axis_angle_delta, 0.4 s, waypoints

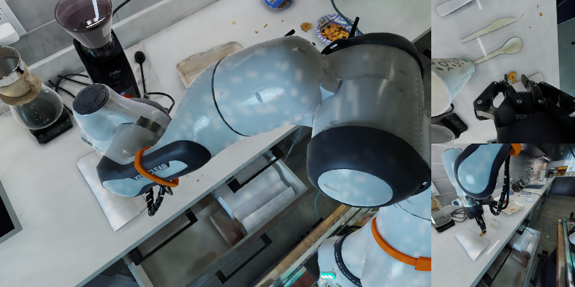R 524 293 38, -2 -1 -100, -93 37 2, 40. Camera 149 327 836, 34 -29 -89, -63 -77 0

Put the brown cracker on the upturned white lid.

position: 0.2 0.1 -3.0; rotation: 0.21 -0.48 -0.85 2.1; gripper: 4.0
